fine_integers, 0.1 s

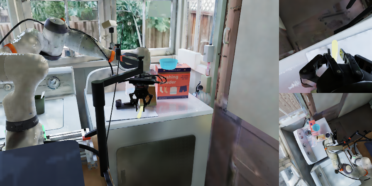R 173 -562 41, -27 14 -95, 45 90 0, 36. Camera -921 -194 565, 89 -30 -34, -32 -95 0
17301,-56233,4117,-6490,-27622,-1078,3586

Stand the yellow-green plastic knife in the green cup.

17107,-55663,2890,-6567,-28035,-909,3575
